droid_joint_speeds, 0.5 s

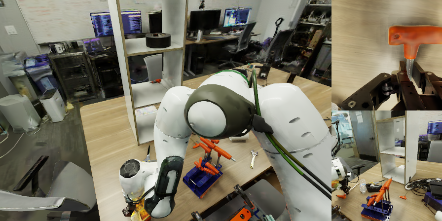R joints 24 42 11 -128 -41 168 61, 375 337 19, 1 0 -100, -20 98 0, 11. Camera 28 368 832, 73 -36 -59, -44 -90 0

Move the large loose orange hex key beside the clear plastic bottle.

[0.02, 0.00, -0.01, 0.00, 0.02, 0.01, -0.01, 1.00]
